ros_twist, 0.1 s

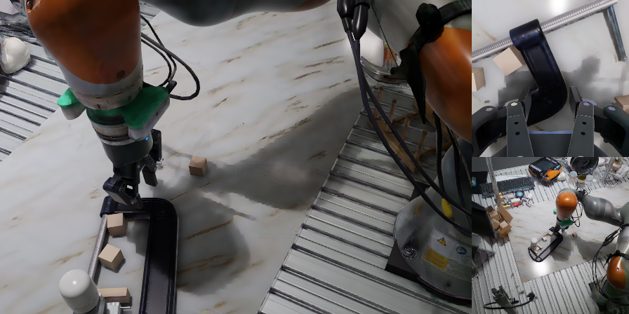R 504 163 59, 0 0 -100, 7 -100 0, 48. Camera 82 549 750, 34 -57 -75, -89 -46 -5

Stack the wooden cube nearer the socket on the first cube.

twist: {linear: {x: -0.021, y: 0.279, z: 0.029}, angular: {x: 0.03, y: -0.04, z: -0.23}}
gripper: {position: 0.048}
